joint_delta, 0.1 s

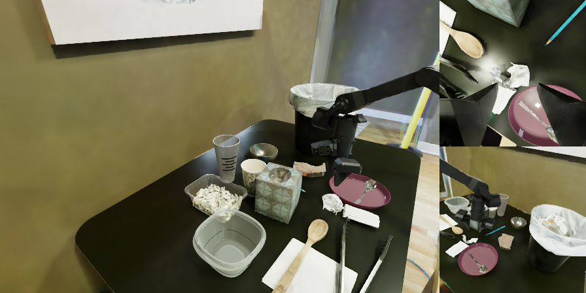R joints -15 126 94 -63 -9 -52, 386 -78 100, -4 18 -98, 58 -79 -17, 55. Camera 216 605 545, 62 -63 -46, -72 -69 -3

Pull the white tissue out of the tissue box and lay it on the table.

R495476570408498494509
